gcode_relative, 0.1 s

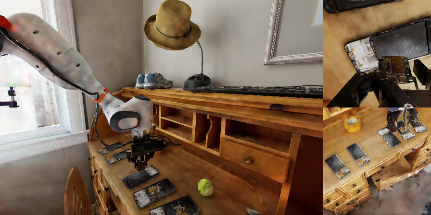R 629 -204 243, 10 17 -98, -85 52 0, 46. Camera 232 -642 638, 78 60 -19, 61 -79 0

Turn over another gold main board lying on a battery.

G91 G1 X0.7 Y1.3 Z-0.8 A5.0 B-3.3 C-1.8 S6.4
